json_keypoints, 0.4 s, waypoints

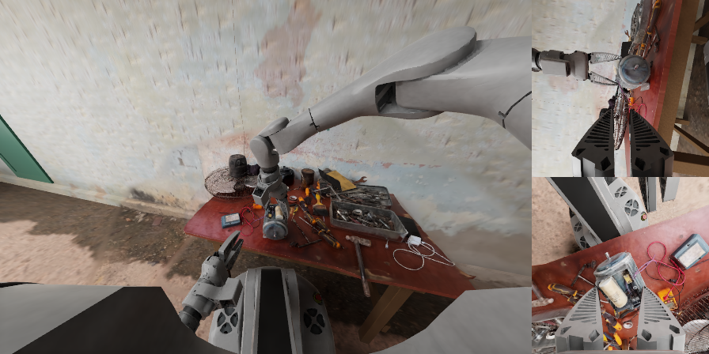R 270 -22 124, 21 -15 -97, 54 84 -1, 96. L 156 130 91, 95 -31 0, -6 -17 -98, 36. Base. Camera -244 23 561, 89 0 -46, 1 -100 0
{"right": {"points": [244.3, -4.2, 240.2, 238.3, -71.0, 124.9, 300.8, 27.3, 123.6]}, "left": {"points": [41.9, 166.8, 91.2, 154.6, 125.4, 63.1, 157.8, 134.9, 118.7]}, "base": [0.0, 0.0, 0.000]}

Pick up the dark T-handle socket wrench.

{"right": {"points": [239.7, -9.3, 245.5, 240.4, -78.8, 130.5, 291.3, 30.9, 128.1]}, "left": {"points": [42.1, 166.8, 91.1, 154.7, 125.3, 63.0, 158.0, 134.9, 118.6]}, "base": [-0.1, -0.1, 0.000]}
